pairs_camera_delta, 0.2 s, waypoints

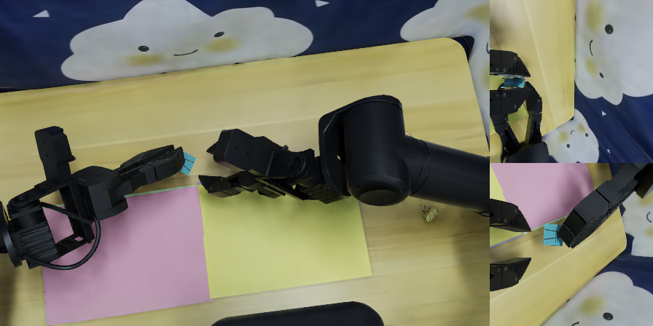R -56 5 945, -62 -1 78, 28 -94 21, 43. L -117 -11 892, 67 -37 64, 73 15 -67, 18. Camera 1018, 0 -22 -98

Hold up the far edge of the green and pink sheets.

R: position x=-11 y=+6 z=+4 rotation rx=-0.2 ry=-0.8 rz=-1.8 grip=+1 | L: position x=-28 y=+7 z=-6 rotation rx=+0.5 ry=-0.5 rz=+2.8 grip=-15
